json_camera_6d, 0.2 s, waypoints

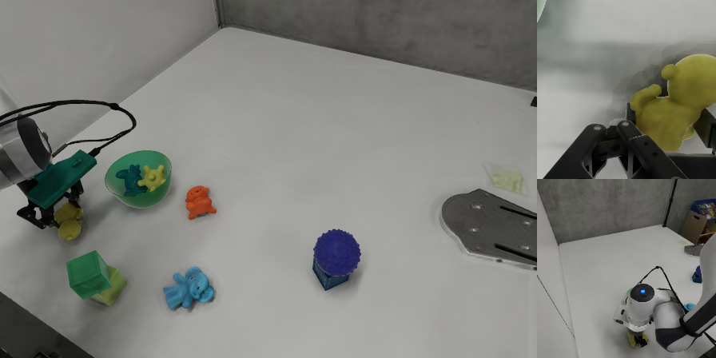R -465 90 831, 4 68 73, -45 67 -60, 56. Camera 670, -4 -68 -73
{"arm": {"position": [-0.465, 0.090, 0.831], "rotation": [0.895, 0.302, -0.330, -0.445, 0.668, -0.597], "gripper": 0.056}}

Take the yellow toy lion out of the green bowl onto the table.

{"arm": {"position": [-0.465, 0.090, 0.831], "rotation": [0.895, 0.302, -0.330, -0.445, 0.668, -0.597], "gripper": 0.079}}
